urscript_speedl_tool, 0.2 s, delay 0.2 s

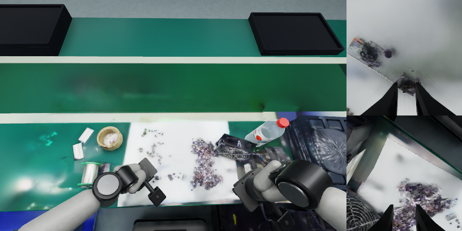R 225 544 5, 0 100 0, -82 0 -57, 22. L -99 650 47, 0 100 0, -73 0 -68, 18. Camera 666, 2 90 43, 100 -2 0

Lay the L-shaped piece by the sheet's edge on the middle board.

speedl(in_tool([0.000, 0.000, 0.000, 0.00, 0.00, 0.00]), a=5) # right
rq_move(190) # right
speedl(in_tool([0.009, -0.009, -0.082, 0.01, 0.01, 0.03]), a=5) # left
rq_move(209) # left
